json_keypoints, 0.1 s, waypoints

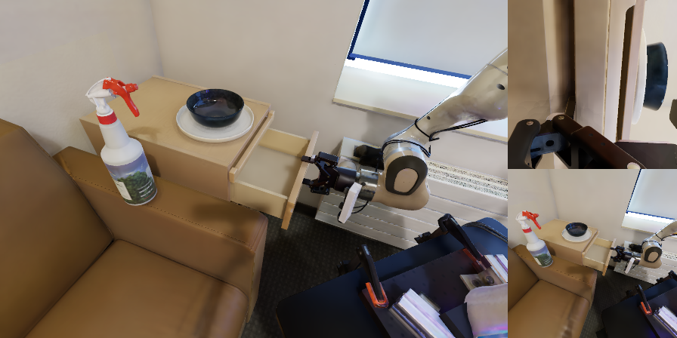R 520 76 -44, 65 76 -7, 6 4 100, 89. Camera 58 423 487, 66 -27 -70, -33 -94 6
{"arm": {"points": [441.8, -15.2, -35.7, 516.6, 73.3, -98.7, 522.8, 78.1, 10.4]}}

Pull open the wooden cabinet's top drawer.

{"arm": {"points": [446.0, -12.4, -49.9, 523.8, 78.8, -105.1, 524.3, 78.9, 4.5]}}
